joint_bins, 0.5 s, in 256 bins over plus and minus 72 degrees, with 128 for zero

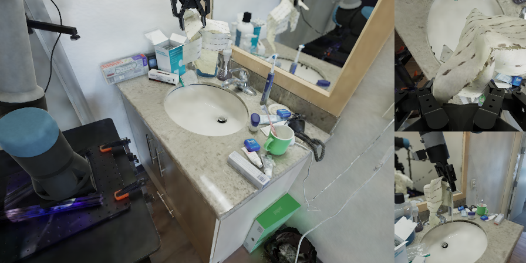R joints -167 -72 74 -83 -108 -64, 560 187 314, -7 -33 -94, 98 -20 0, 66. Camera 167 -513 561, 37 62 -70, 86 -50 1

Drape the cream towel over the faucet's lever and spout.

127 131 130 119 126 124 78
